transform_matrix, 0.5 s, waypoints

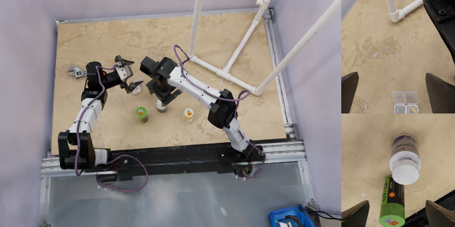R 255 51 136, 3 1 -100, -79 -62 -3, 70. L 357 140 192, 43 -88 -23, -90 -38 -23, 86. Camera -123 19 1215, 27 -1 -96, -6 -100 -1
right matrix: 0.619 -0.785 0.030 0.255 -0.786 -0.619 0.011 0.051 0.010 -0.030 -0.999 0.136; gripper: 0.070
left matrix: -0.116 -0.897 0.426 0.357 -0.300 -0.378 -0.876 0.140 0.947 -0.229 -0.226 0.192; gripper: 0.086

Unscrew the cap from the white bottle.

right matrix: 0.607 -0.795 0.001 0.250 -0.795 -0.607 -0.015 0.044 0.012 0.008 -1.000 0.131; gripper: 0.069
left matrix: -0.112 -0.898 0.425 0.357 -0.301 -0.377 -0.876 0.140 0.947 -0.226 -0.228 0.192; gripper: 0.087
